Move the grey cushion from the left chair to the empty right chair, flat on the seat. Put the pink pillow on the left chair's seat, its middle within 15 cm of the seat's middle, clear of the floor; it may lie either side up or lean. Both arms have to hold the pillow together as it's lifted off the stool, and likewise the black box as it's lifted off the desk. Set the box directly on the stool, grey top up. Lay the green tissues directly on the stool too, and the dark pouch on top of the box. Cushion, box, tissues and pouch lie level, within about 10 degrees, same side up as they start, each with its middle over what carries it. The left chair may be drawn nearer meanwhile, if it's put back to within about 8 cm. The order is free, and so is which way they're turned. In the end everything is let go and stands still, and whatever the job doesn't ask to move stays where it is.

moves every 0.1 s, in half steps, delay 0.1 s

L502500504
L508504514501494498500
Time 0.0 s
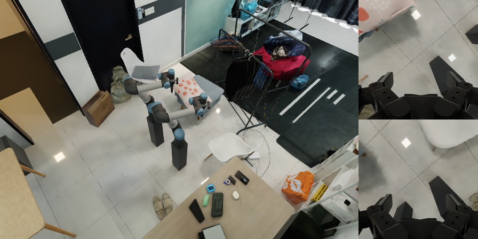C553 R551956614499600500502500400085 L467956707499600500501500400085

L517508530503486495500
L524514548507478493500
L528520568508472491500
L531528586511466490500
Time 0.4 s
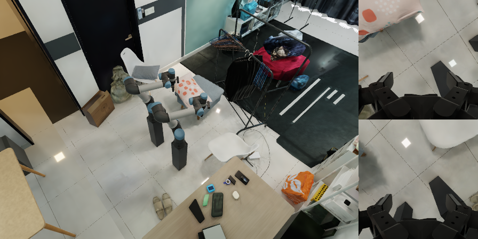C553 R551956614499600500502500400085 L471957713503600503510503401085

L529534604510460488500
L522538618513454487500
L514542635514450485500
L501546648515446484500
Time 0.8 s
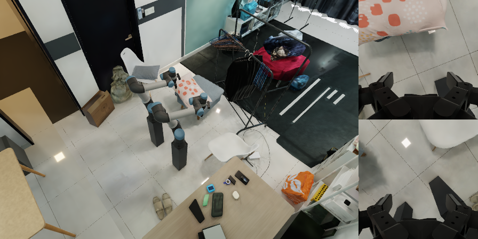C553 R551956614499600500502500400085 L476962732510599512536508407085

L488550658516442482500
L468554667517438480500
L450558672519436481500
L428562673520434480500
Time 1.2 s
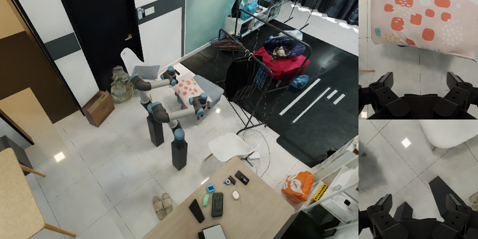C553 R551956614499600500502500400085 L474970761515595528568511427085

L407564669522434481500
L385564659523432479500
L367564650523434479500
L349564637523434479500
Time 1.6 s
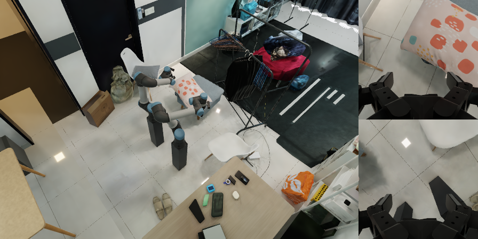C553 R551956614499600500502500400085 L458980791512588547592508463085

L337566619523436479500
L328564599522438481500
L323562582522440481500
L323556563522444483500
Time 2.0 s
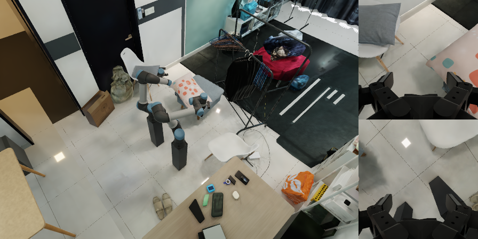C553 R551956614499600500502500400085 L429990813501578562600497502085

L326554546522448483500
L335550528521452485500
L347546514520456487500
L363540503517462487500
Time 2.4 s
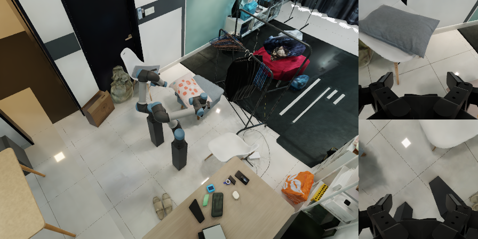C553 R551956614499600500502500400085 L399998822487569571593484532085

L382536496515468491500
L405530492511474493500
L430524491508482495500
L456516491505488496500
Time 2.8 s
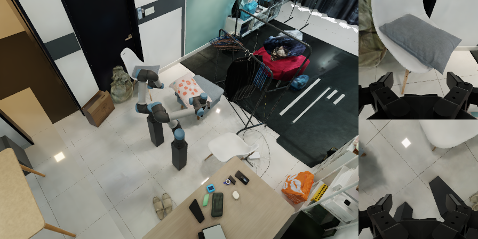C553 R551956614499600500502500400085 L378999822476562575584474548085

L480510494
L493508496
L498506496
L498506496
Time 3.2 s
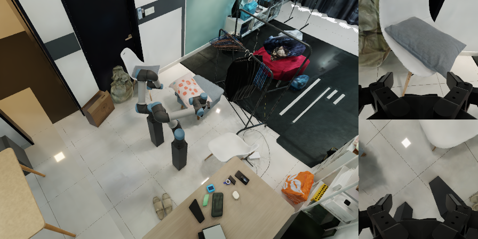C553 R551956614499600500502500400085 L375999822475561575582473550085

L498506496
L498506496
L499504497
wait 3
L500504507501500498500
L499516528506494490500
L497534557517488477500
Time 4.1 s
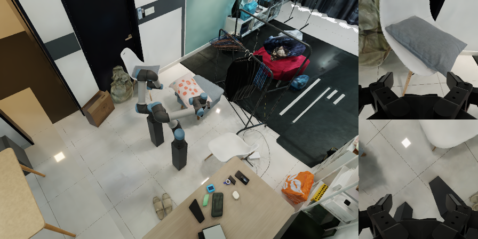C553 R551956614499600500502500400085 L375999822475561575582472550085

L493554586526480467500
L488574601532478457500
L483596605537474450500
L475616600541474443500
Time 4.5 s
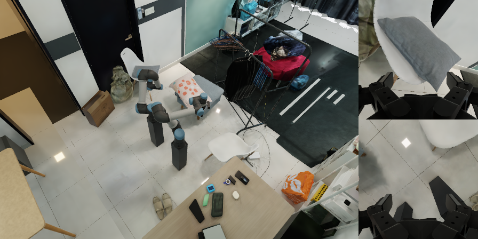C553 R551956614499600500502500400085 L374999837478554581567448553085

L470634585543476440500
L465644563541478439500
L464648539540482440500
L463642517538484444500
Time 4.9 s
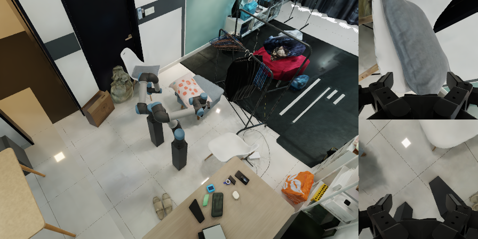C553 R551956614499600500502500400085 L369999851483539591534416542085

L466632497534488450500
L470614483527492458500
L478588479520494468500
L486554484515496481500
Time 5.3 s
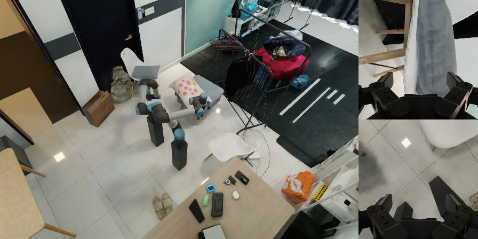C553 R551956614499600500502500400085 L363999851485525596503403525085

L495524492508498491500
L498504499
hold
hold
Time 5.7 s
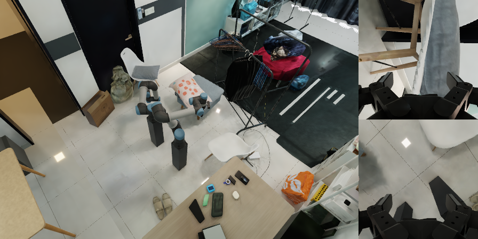C553 R551956614499600500502500400085 L362999849486521597497402521085

hold
L497502512500500500463
L495506523500500500463
L494508532500500500466
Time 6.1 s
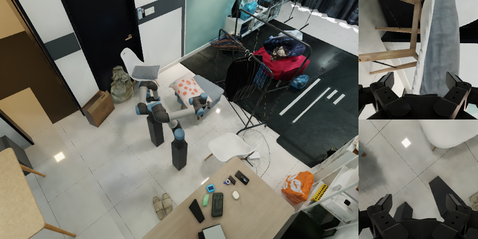C553 R551956614499600500502500400085 L362999850486521597497402521075

L495508530500502500481
L495508527500502500487
L496508526500500500491
L497508524500500500492
